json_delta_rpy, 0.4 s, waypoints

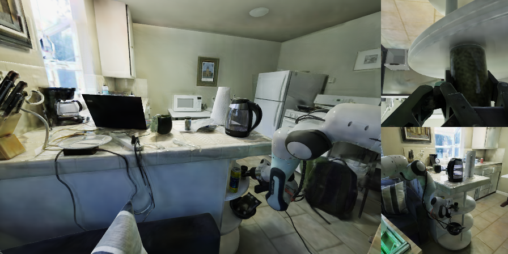R 692 -150 -277, 83 -15 -53, 18 98 0, 43. Camera 134 617 293, 82 -49 -28, -50 -86 4

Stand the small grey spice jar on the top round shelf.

{"arm": {"position": {"x": -1.0, "y": 0.9, "z": 1.1}, "rotation": {"roll": 0.0, "pitch": -0.1, "yaw": 0.1}, "grip": 0.75}}
